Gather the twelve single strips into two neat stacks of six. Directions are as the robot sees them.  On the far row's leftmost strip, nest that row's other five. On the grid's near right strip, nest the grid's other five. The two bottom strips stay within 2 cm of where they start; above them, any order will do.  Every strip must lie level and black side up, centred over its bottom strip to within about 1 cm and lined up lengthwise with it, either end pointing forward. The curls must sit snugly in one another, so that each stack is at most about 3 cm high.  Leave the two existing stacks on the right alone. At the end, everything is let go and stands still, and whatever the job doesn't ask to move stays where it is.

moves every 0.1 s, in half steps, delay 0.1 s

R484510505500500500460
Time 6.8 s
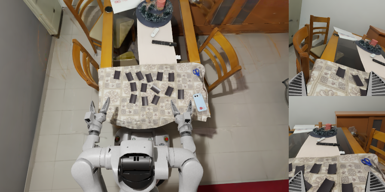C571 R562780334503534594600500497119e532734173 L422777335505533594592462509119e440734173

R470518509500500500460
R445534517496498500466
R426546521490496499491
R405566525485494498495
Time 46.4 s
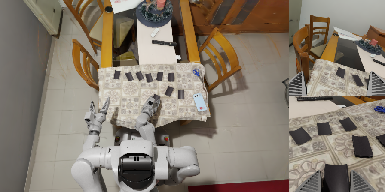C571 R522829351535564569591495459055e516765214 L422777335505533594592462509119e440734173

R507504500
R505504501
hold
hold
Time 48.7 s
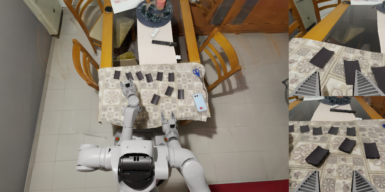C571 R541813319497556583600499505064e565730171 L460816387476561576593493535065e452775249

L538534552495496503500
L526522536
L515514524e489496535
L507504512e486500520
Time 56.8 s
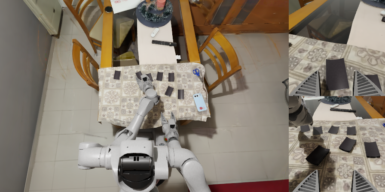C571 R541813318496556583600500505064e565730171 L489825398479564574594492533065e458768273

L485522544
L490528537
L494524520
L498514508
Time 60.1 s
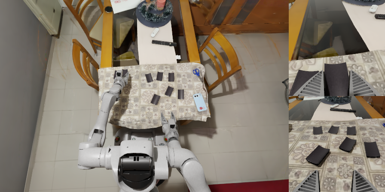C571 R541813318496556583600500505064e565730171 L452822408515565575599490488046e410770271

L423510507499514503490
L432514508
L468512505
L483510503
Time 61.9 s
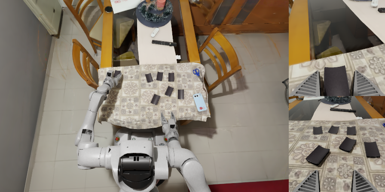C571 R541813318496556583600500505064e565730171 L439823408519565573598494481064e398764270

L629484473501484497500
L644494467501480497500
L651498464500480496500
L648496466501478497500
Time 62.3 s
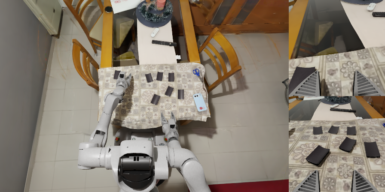C571 R541813318496556583600500505064e565730171 L462820403509565576600494493065e418772270

L646498467501476497500
L646500467500476496500
L630502471500478496500
L615502474501482497500
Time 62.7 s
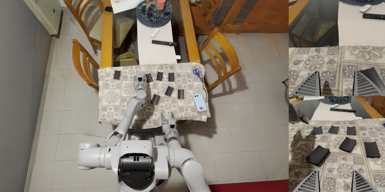C571 R541813318496556583600500505064e565730171 L489821397497564577599495509065e443773270

L590504483501486497500
L573510486499490498500e563474508
L542512493
L529514494
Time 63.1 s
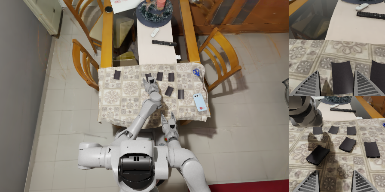C571 R541813318496556583600500505064e565730171 L506823393490564576598494517065e458769271

L509508499
L504502500
hold
hold
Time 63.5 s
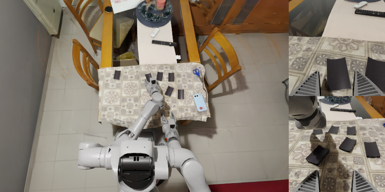C571 R541813318496556583600500505064e565730171 L508824393490564576598494518065e460767273

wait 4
L496504521
L492510540
L492520545
L498528536
L500526519
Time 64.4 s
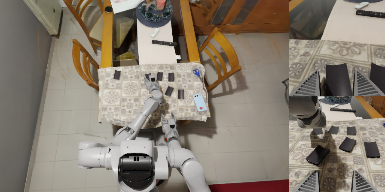C571 R541813318496556583600500505064e565730171 L506827399490564576598495518065e459766277

L500518507
L501512502501500497471e487500513
L500508500499500498471e487500510
L491504501500498500486
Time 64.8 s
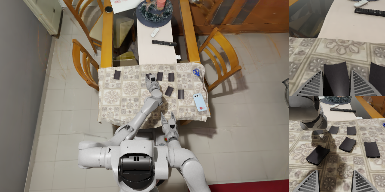C571 R541813318496556583600500505064e565730171 L508830401491564577598493517049e459765280

L495504499500498500490
L496504498498500501490
L496506498498500501490
L499490498
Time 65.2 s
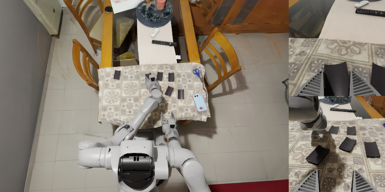C571 R541813318496556583600500505064e565730171 L507830401491564577598494518047e458765281

L499474498
L499470498
L502476496
L503488498
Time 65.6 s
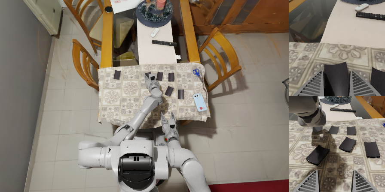C571 R541813318496556583600500505064e565730171 L506825401490563577598494518047e458765280

L503496498
hold
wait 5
L487490501500504500490
L471478502500508500490
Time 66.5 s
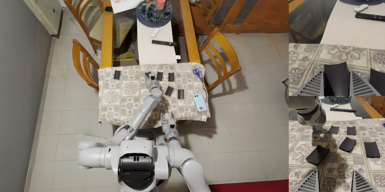C571 R541813318496556583600500505064e565730171 L506824401491564576598494517047e457765280

L434480507499512503490
L407486509499516505490
L378496511500522507490
L365502512500524507490
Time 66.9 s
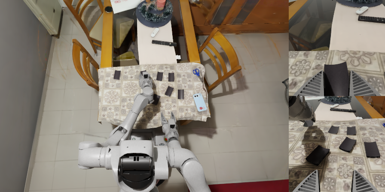C571 R541813318496556583600500505064e565730171 L493820403498564577600495508047e445770277

L353504512500524507490
L355502511500524507490
L355502511499524510492e364480489
L360502512499524510492
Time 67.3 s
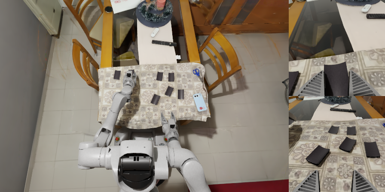C571 R541813318496556583600500505064e565730171 L466820406509565576600497491045e420771274

L380506510500520507492
L391508510500514507490
L420514507500508504490
L436520506
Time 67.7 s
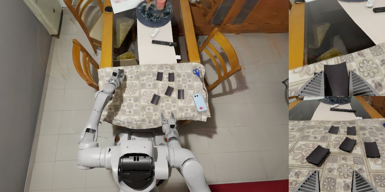C571 R541813318496556583600500505064e565730171 L444820408516565574598501479045e399765272

L466520502
L483514503
L497508502500500500514
L498506501500500500513
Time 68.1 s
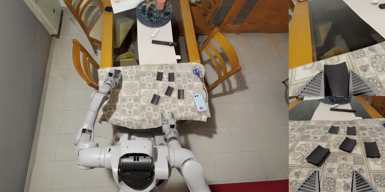C571 R541813318496556583600500505064e565730171 L438823409516566574598501478046e395762271

L500504500500500500510
hold
hold
hold
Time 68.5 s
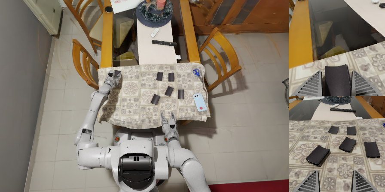C571 R541813318496556583600500505064e565730171 L438824409516566574598501478055e395763271

L512490500502500499510
L521476499502500499510
L551474495500500500507
L578478490
L611484486501500497500
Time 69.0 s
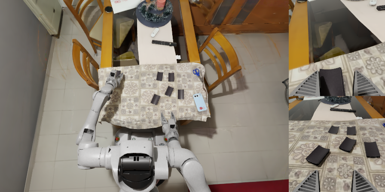C571 R541813318496556583600500505064e565730171 L444821408515566574598502479064e399764272

L623490486501500495500
L630494487
L628494488501498495500
L627496486
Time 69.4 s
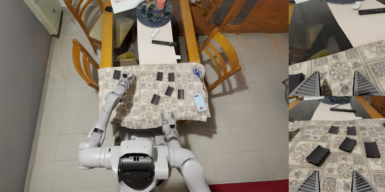C571 R541813318496556583600500505064e565730171 L468820404517565574598499479065e413769274

L628494488501498495500
L628492490
L628492490501498495500
L627492489500498493500
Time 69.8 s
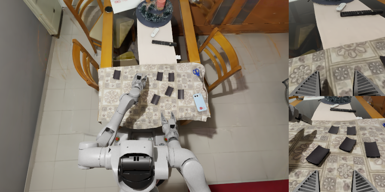C571 R541813318496556583600500505064e565730171 L494821401518565574598497479065e429771277

L627492489
L616494490
L601496493502498496500
L575504497
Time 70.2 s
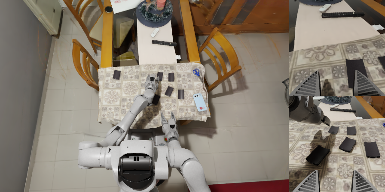C571 R541813318496556583600500505064e565730171 L518821398519564574598494480065e444769279

L559512497
L533512501
L515512502e497492518
L503506505e489494516
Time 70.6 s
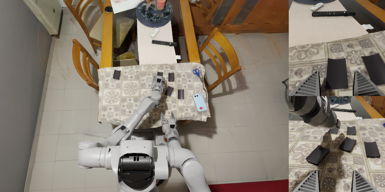C571 R541813318496556583600500505064e565730171 L528824396520564574598492480065e451767281

L494502509
L494498506
L497498502
hold
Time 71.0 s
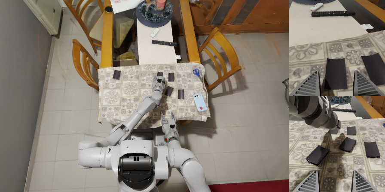C571 R541813318496556583600500505064e565730171 L528824397519563575598493481065e450766283

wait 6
L504506521
L507512542
L511520545
L509526539
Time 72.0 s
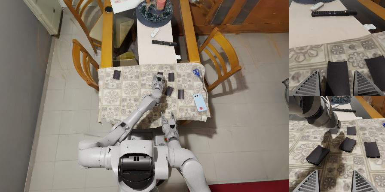C571 R541813318496556583600500505064e565730171 L529827401519564575598493481065e451764286

L505524523e496480533
L502514511e491486524
L494506509500500500471
L494502506500500500471
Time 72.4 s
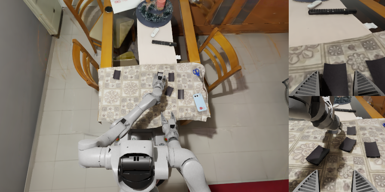C571 R541813318496556583600500505064e565730171 L530830405520564575598493480057e452760292

L498500501500500500486
L500502500500500500491
L500502500500500500491
L500502500500500500491
L500486500
L502472499
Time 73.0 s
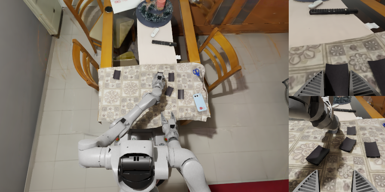C571 R541813318496556583600500505064e565730171 L530830405520563575598493480046e451760292

L499470498
L498478497
L496490498
hold
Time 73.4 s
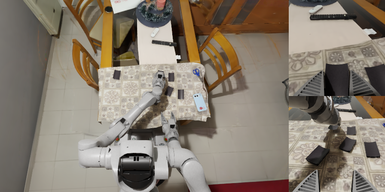C571 R541813318496556583600500505064e565730171 L530824406520563575598493480046e451760292

L496504498
L499504498
hold
hold
hold
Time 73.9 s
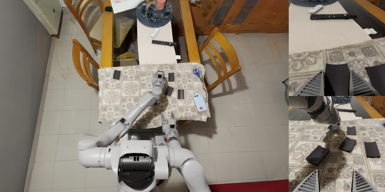C571 R541813318496556583600500505064e565730171 L530825405520563575598493480046e450760292

hold
L486488499
L471478502
L437478503
L412484502499498503490
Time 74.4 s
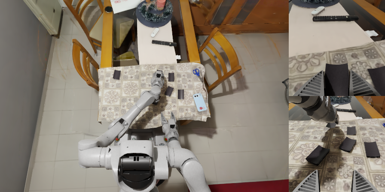C571 R541813318496556583600500505064e565730171 L526821406520563575598492481046e447762291

L384494502
L373502502499496503490
L364506503
L367506501499498503490
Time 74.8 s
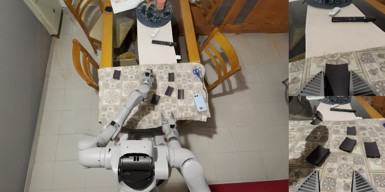C571 R541813318496556583600500505064e565730171 L503819407517564575598493483046e433767286

L366506502
L369506500499498503490e429506464
L366506499499498505490e433502463
L371506499
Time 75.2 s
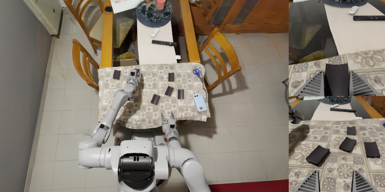C571 R541813318496556583600500505064e565730171 L477820408515564575599493485046e417768280

L370504502500498504490
L372504501
L392508500
L407510500499500503490
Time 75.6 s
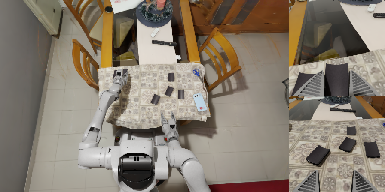C571 R541813318496556583600500505064e565730171 L451820409513565575599495487046e404766275

L433514501
L446520500
L471520499
L486516499
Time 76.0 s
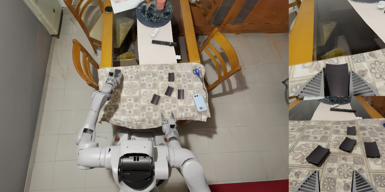C571 R541813318496556583600500505064e565730171 L439823409513565575599496487046e397763272

L496508500500500500514
L498504501500500500512
L498502501501500502509
hold
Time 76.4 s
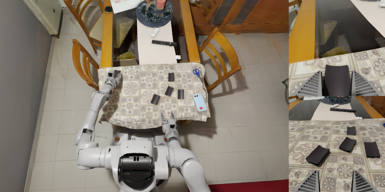C571 R541813318496556583600500505064e565730171 L438824409513565575599495487055e396763271

hold
hold
hold
hold
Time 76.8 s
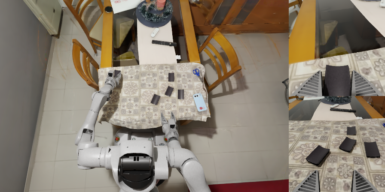C571 R541813318496556583600500505064e565730171 L438824409512565575599496487055e396763271

L511486498500500500510
L521472496500500500510
L559470492499500498507
L588474491
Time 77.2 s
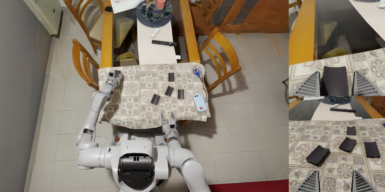C571 R541813318496556583600500505064e565730171 L440822408511565575599497488064e398764272

L626484484500504493500
L638490481501504490500
L641494482501502490500
L641492485504500491500
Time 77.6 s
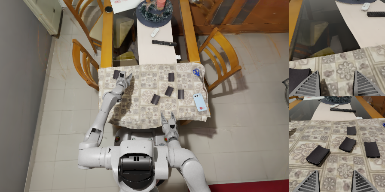C571 R541813318496556583600500505064e565730171 L464820405515565575599493486065e410769274

L642492484504500491500
L641494485501500490500
L639494486501500490500
L641492485502500492500e592504505
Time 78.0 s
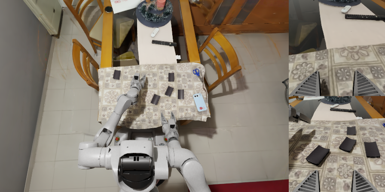C571 R541813318496556583600500505064e565730171 L492820401519563575598488485065e425772275

L640492483502502492500e592498505
L646494482501502490500
L642494484501500490500
L641492485501500490500
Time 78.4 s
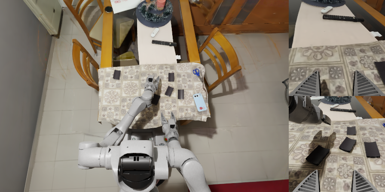C571 R541813318496556583600500505064e565730171 L520821397524561576597483483065e442771277

L625492487502500492500
L610492489501500495500
L588494491
L573494493501500497500e534468533
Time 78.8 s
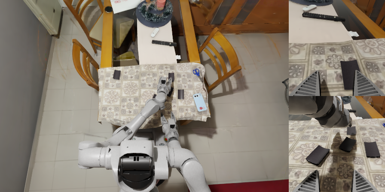C571 R541813318496556583600500505064e565730171 L543821393527560576596479483065e456766280

L546500498e515474533
L522502505
L508500505
L505498501
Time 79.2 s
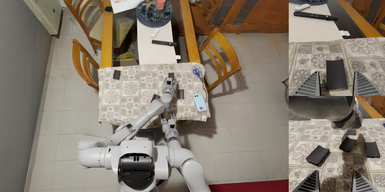C571 R541813318496556583600500505064e565730171 L552821393527559576596478483065e461761285

hold
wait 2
L505502516
L506508529
L510516543
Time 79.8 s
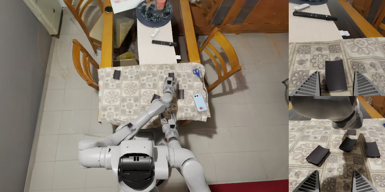C571 R541813318496556583600500505064e565730171 L552822394527559576596478483065e462759287

L512524551
L508526537e518444552
L503522524
L498516515
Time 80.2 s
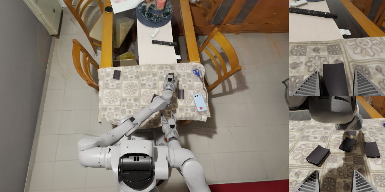C571 R541813318496556583600500505064e565730171 L554828401527560576596478483065e466750295

L497508511
L500500500
L500500500
L497496499
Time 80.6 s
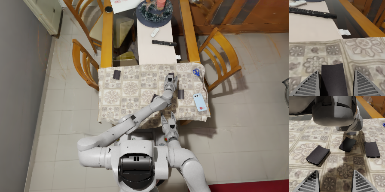C571 R541813318496556583600500505064e565730171 L555829401528559576596477483065e467747297

L497492502
hold
L498506497
L498504497
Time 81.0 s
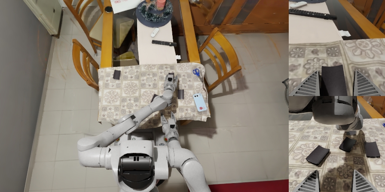C571 R541813318496556583600500505064e565730171 L555828402527558576596478483065e467747298

L498504497
L499502498
hold
hold
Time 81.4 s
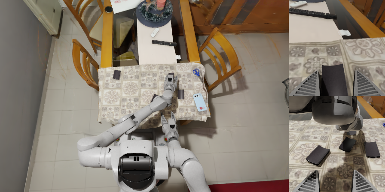C571 R541813318496556583600500505064e565730171 L555828401527559576596478483065e467747297

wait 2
L499488498
L499476498
L495464484
L491456473
L489476462
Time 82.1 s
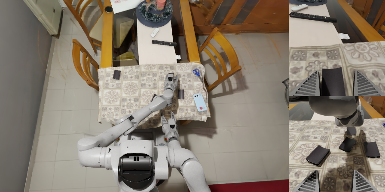C571 R541813318496556583600500505064e565730171 L555822400527559576596478483065e463751296

L487498459e464534482
L489512470e473522491
L488508488
L493502497
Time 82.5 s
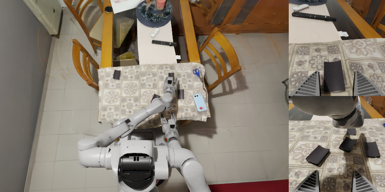C571 R541813318496556583600500505064e565730171 L553821393527559576596478483065e458756293

hold
hold
hold
L502504515
L504508530
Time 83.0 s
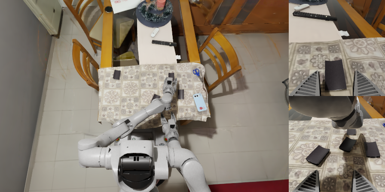C571 R541813318496556583600500505064e565730171 L552822393527559576596478483065e458756293

L509514546
L512518554
L508522540
L505520523
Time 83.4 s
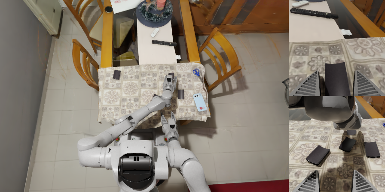C571 R541813318496556583600500505064e565730171 L553827400527560575596478483065e463750297

L503514510
L504506507
L503500505502502499471
L500500500500500500471
